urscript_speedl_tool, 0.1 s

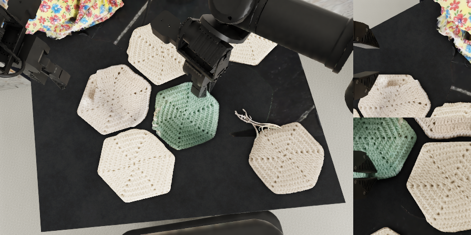R 14 822 314, -1 100 -1, 69 2 73, 9. L -338 754 319, 0 100 0, 96 0 -29, 43. Camera 853, -6 96 28, 100 6 0

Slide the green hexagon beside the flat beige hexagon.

speedl(in_tool([0.027, -0.016, -0.001, 0.00, 0.00, 0.00]), a=5) # right
rq_move(255) # right
speedl(in_tool([0.000, 0.000, 0.000, 0.00, 0.00, 0.00]), a=5) # left
rq_move(152) # left
